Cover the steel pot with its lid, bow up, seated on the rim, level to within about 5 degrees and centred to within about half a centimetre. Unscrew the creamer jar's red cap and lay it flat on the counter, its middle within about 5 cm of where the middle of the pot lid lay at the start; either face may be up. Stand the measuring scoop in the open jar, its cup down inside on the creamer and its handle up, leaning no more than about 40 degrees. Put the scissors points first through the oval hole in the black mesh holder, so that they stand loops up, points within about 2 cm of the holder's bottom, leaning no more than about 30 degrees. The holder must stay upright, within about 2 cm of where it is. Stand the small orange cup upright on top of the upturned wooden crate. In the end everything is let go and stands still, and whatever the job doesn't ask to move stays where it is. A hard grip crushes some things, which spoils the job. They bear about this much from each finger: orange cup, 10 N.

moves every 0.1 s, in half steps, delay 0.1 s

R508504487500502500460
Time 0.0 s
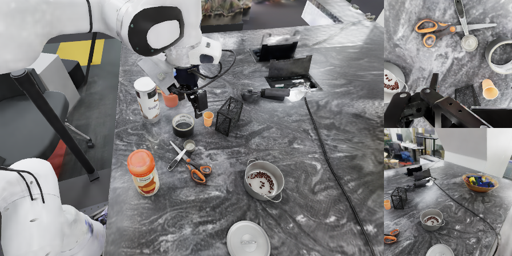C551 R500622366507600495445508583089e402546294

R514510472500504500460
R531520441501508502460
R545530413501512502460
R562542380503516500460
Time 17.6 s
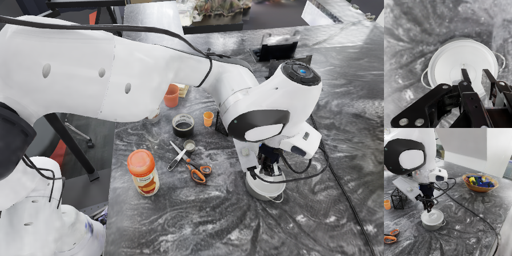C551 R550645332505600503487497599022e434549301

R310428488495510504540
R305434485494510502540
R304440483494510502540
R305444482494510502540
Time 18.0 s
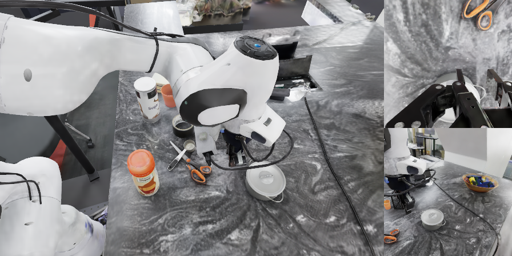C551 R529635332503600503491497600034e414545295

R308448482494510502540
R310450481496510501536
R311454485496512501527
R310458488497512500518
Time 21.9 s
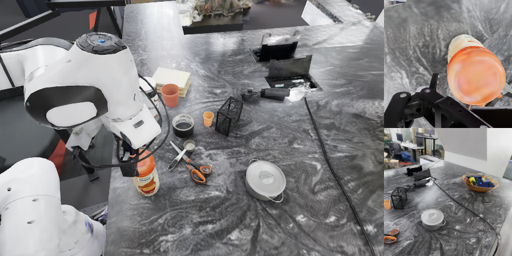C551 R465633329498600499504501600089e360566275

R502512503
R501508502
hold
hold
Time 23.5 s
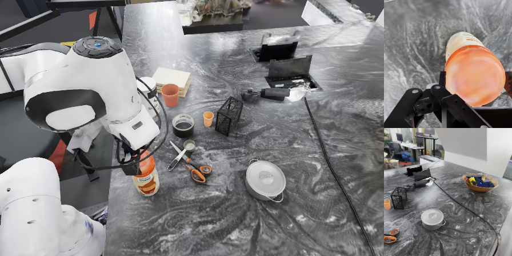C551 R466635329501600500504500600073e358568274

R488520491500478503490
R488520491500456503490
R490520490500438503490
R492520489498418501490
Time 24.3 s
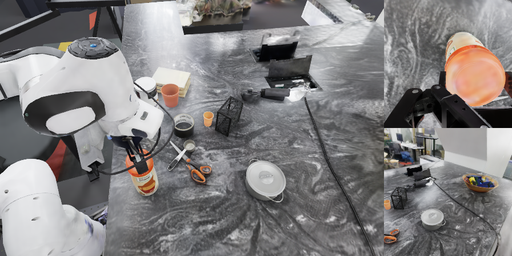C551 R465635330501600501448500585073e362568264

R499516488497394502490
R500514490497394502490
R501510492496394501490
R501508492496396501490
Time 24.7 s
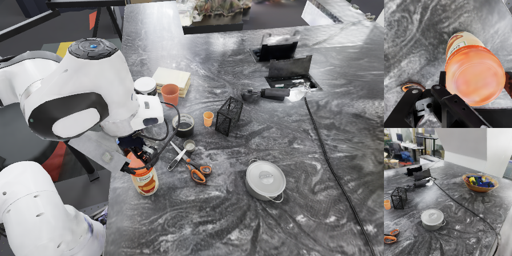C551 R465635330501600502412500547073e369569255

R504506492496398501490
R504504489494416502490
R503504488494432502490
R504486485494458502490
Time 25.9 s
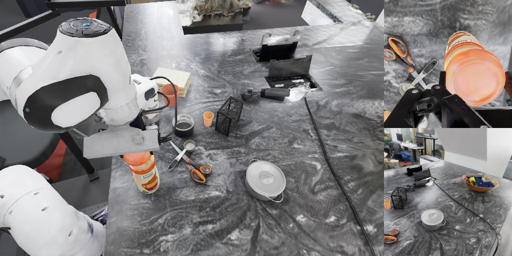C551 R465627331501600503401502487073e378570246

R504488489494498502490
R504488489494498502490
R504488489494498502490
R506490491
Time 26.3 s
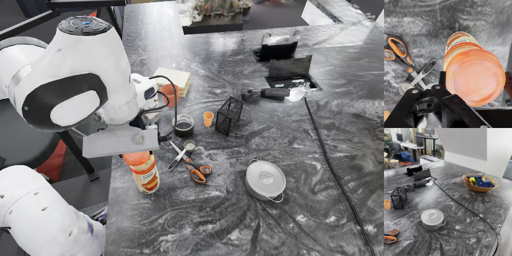C551 R465626330501600502401501487073e379570246

R507492492
R506496495
R505500496
R503502498
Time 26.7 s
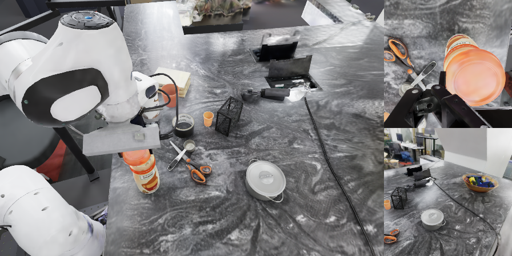C551 R465625329500600500401500486073e379569247

hold
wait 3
R503486498
R506474495503502500490
R531468481503508500490
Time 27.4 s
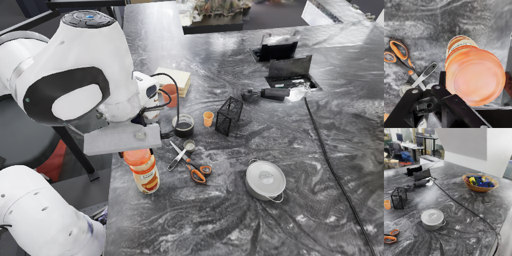C551 R466624329500600499401500486073e380568247

R556468468501512502490
R591492448501518502490
R616516435500522503490
R636546427500522503490
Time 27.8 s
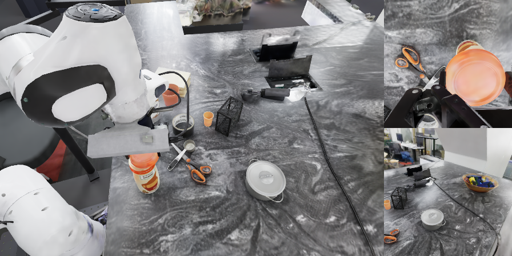C551 R473621324501600500400501491073e381567248

R647564429498522501490
R651578431498522501490
R651586431498520501490
R651590431500518500490
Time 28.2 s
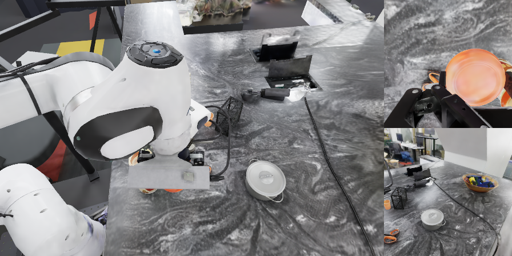C551 R493629312500600501400500503073e388560255

R651594428499516498490
R648598428497514500490
R646600427496510498490
R639600435496506498490
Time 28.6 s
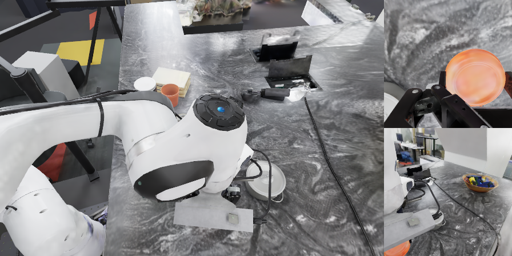C551 R510641303500600502400499510073e399553263

R632598445
R618592453
R610586457
R595580463
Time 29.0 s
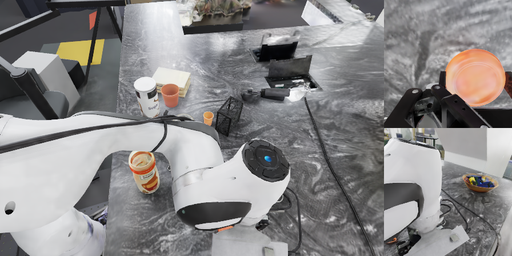C551 R529657292499600501401499511073e418548277

R583576467
R562570476
R544566482
R529554488
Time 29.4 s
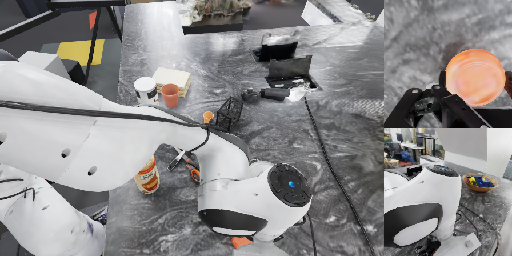C551 R538668288499600501401498511073e432548293

R520542493
R516526495
R515512496504504495490
R513504498504504495490
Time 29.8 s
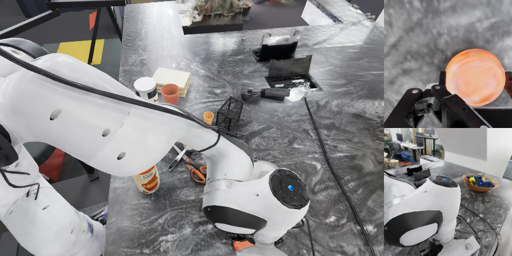C551 R540674287498600498401498510073e437550301

R512502499505504494490
R510502500506504495490
R510502500506504495490
R507504500505504496490
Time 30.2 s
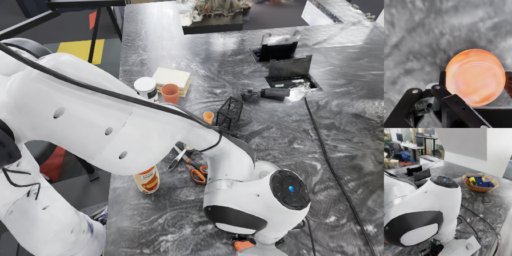C551 R540674287499600499401499511073e438550302

R504504499
R501504502
hold
hold
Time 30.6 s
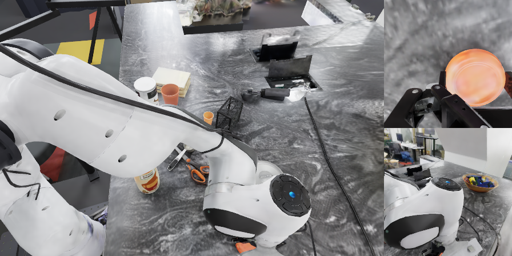C551 R541674287500600500401500512073e438550301

hold
hold
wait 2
R497500500500500500517
R498500501500500500517
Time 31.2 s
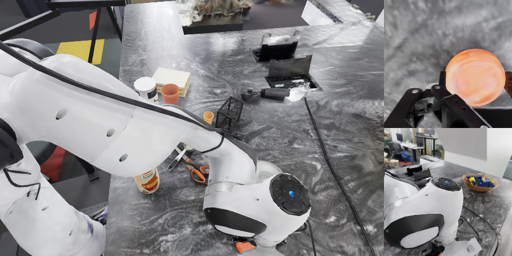C551 R541674287500600500401500512073e438550302

R498500501500500500517
R498500501500500500510
hold
hold
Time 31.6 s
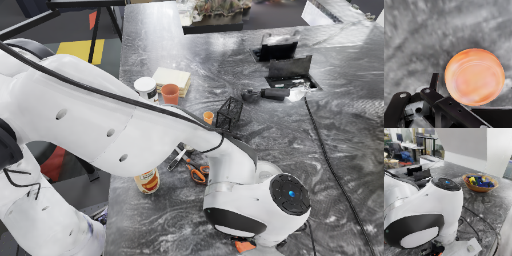C551 R541675287500600500401500512089e438550302

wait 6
R500482500
R500466500
R490436513497502500500
R477412525496506501500
R442408566492516503500
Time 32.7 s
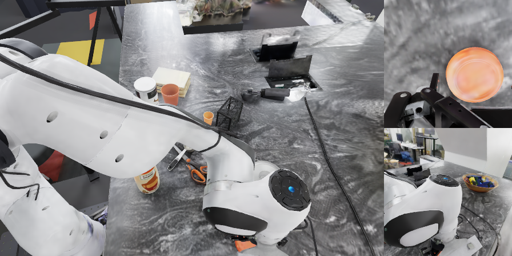C551 R542671287501600498401501512088e436549299

R411414598489526506500
R386432624486532505460
R372446635483534508460
R366460632479536509460
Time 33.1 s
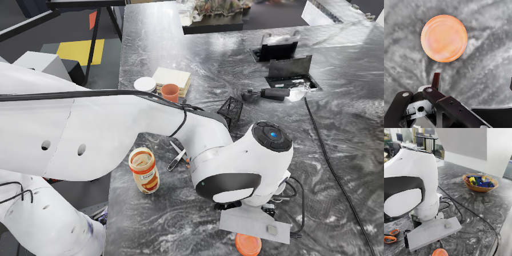C551 R532660303499600492403501523081e425547287

R367470623477536510463
R370480616473538511473
R373484611471538512482
R375492610472538513493
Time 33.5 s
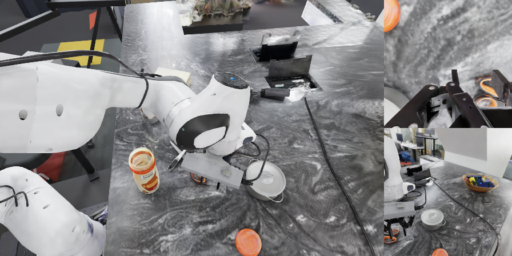C551 R513655325493598484408500539042e418546284

R374496615474540515500
R387506606476538515500
R403514594476534515500
R433522564480526513500
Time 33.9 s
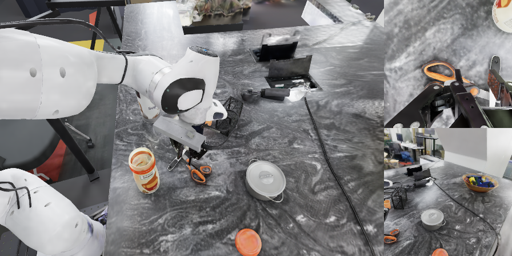C551 R494655344485596477415500553038e418546289

R457526540481520512500
R481518515486514511500
R491508502489512508500
R498498497492508506500
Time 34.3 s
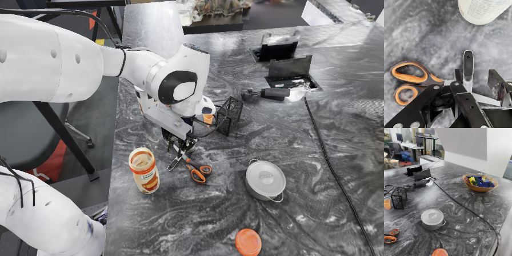C551 R486660352480594473419500559038e420546295

R499492496492508506500
R499492496494506505500
R498492494492506506500
R499494496494506505500
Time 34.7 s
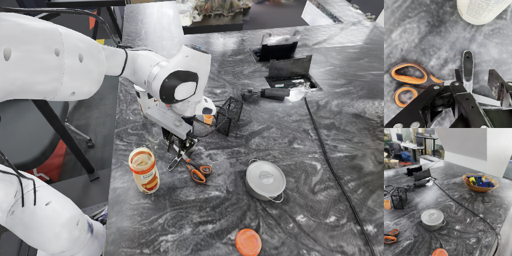C551 R486660352480594472420500560038e421546296

R500498497495504504500
hold
hold
hold
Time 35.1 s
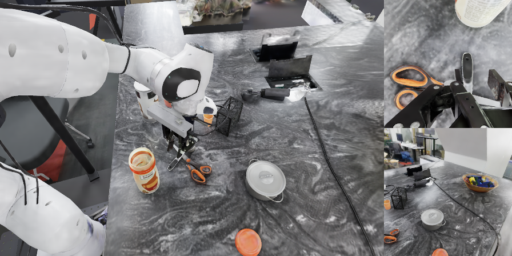C551 R486659352477593470421501562038e422546298

hold
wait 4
R497512500503502500500
R496528498
R496548495
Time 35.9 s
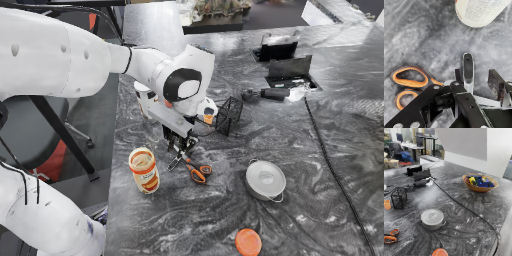C551 R486659351477592470422500562038e422546298

R495566494502502499500
R496574495
R496572495
R498558497
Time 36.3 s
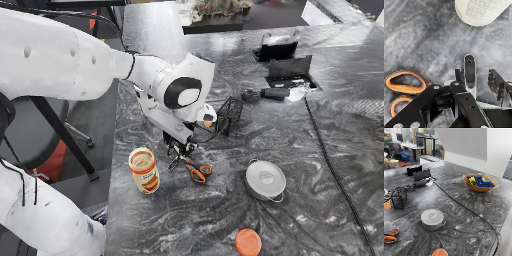C551 R486666350475592470423500564038e423546300

R499546498
R500532500
R501522502
R501516502
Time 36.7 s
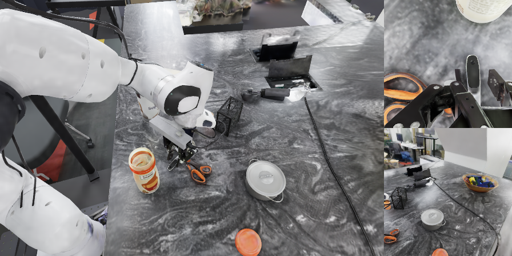C551 R485671350475592469423500564038e424547302

R501514502
R501514502
R498512501
R497508500
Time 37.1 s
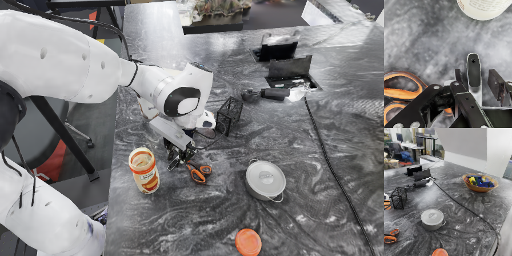C551 R486672350476592470423500564038e425547303

R497504500
hold
hold
hold
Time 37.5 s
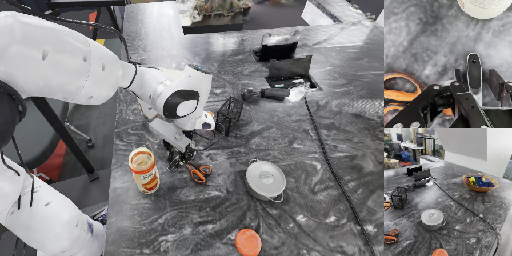C551 R485673350476593471423500564038e425547303

hold
hold
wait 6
R500500500498500501462
R500500500498500501462
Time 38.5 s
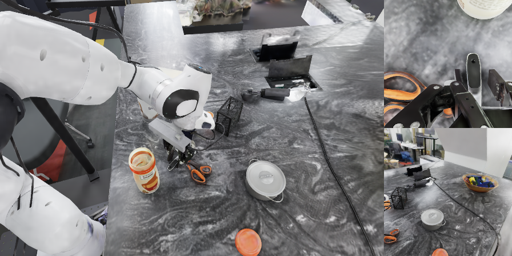C551 R485673350476593471423500563037e424547302

R500500500498500501465
R500500500498500501475
R500500500498500501484
R500500500498500501484
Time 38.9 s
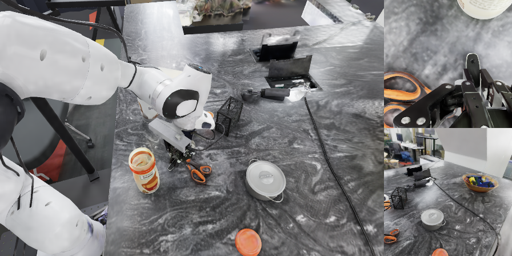C551 R485673350476593471423500563016e424547302

R500500500498500501484
hold
hold
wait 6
R502484503
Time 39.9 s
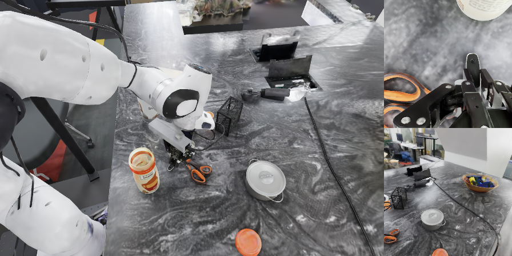C551 R485673350476593471423500563016e424547302

R502468503
R498434507
R490406510
R475370517502502499490
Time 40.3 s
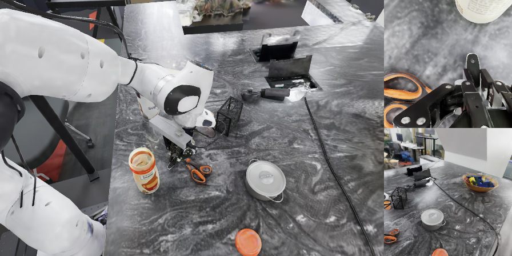C551 R485670350475592470423500563016e424547302

R460344523500506497490
R443328528492516503490
R429326532486524511490
R422336526476536521490
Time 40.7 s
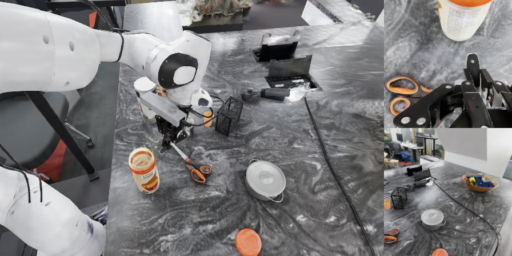C551 R479647353471590468424499565016e420546296

R423348524469544529490
R428366512462552539490
R436380506459558546490
R450396490458562554490
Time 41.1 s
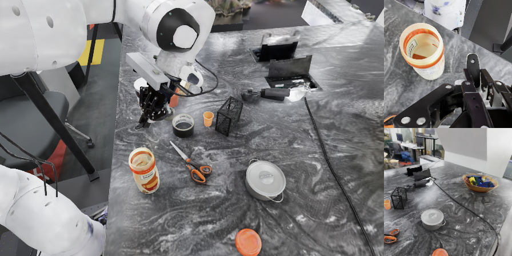C551 R464623355449578464439496579016e420546298

R462408476460566560490
R475420457465568567490
R481426445469570569490
R488440428476568568490
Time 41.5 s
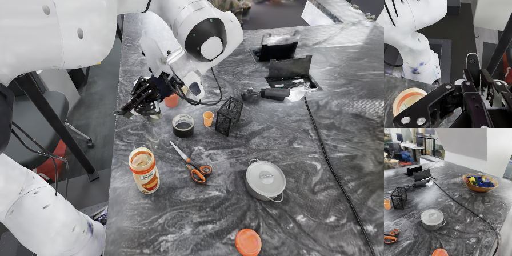C551 R455608351417549474468496595016e426547303

R491452419482568569490
R492472416488558560490
R491488422493550553490
R489504443493536538490
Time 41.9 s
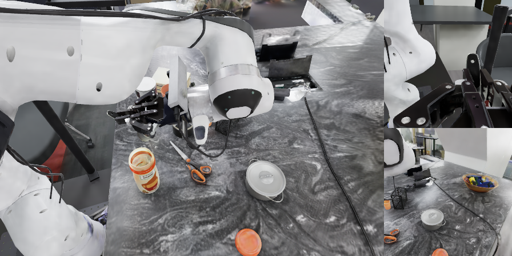C551 R456601339401517501501496600016e431548300

R488516461493524528490
R487516482495512516490
R488510494494504509490
R490506500495502504490
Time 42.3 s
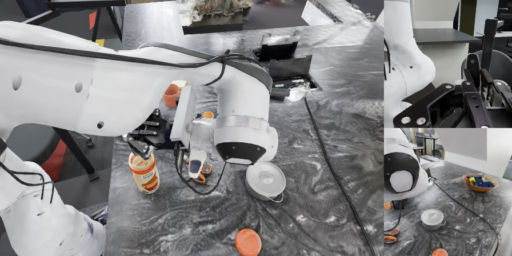C551 R456602333401503514514498599016e432548298

R490502500
R490502500
R489502498
R490502497
R492502499
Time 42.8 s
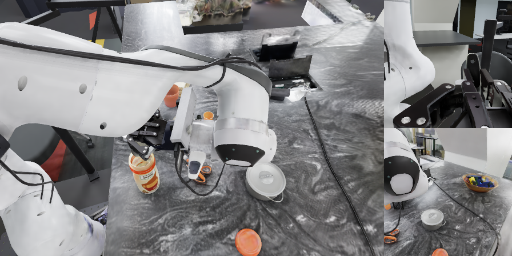C551 R456602333401502514514498599016e432548299

R492500499
R494500499
hold
hold
